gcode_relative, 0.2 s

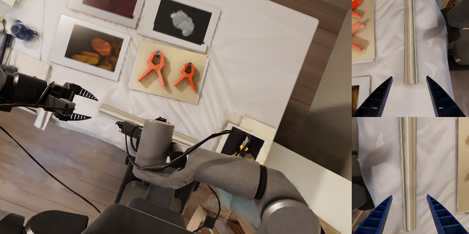R 272 105 100, 0 12 -99, 100 -1 0, 65. L 273 363 105, -1 -64 -77, -100 1 0, 64. Camera 360 63 762, -1 -1 -100, 35 -94 0

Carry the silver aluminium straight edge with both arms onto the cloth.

M2
